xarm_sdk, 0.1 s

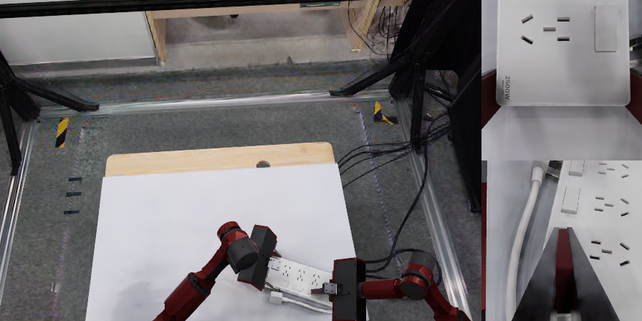R 234 -191 43, 13 63 -76, 98 -20 0, 0. L 308 -73 24, -15 -40 -90, -93 37 -1, 85. Camera 70 26 1203, 46 -2 -89, -7 -100 -1
right.set_servo_cartesian([234.1, -190.8, 43.0, -179.8, -40.2, 78.1])
right.set_gripper_position(0)
left.set_servo_cartesian([308.3, -73.3, 23.6, -179.5, -25.5, -112.0])
left.set_gripper_position(789)

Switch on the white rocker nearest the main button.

right.set_servo_cartesian([231.8, -202.9, 53.8, -179.7, -40.2, 78.4])
left.set_gripper_position(721)
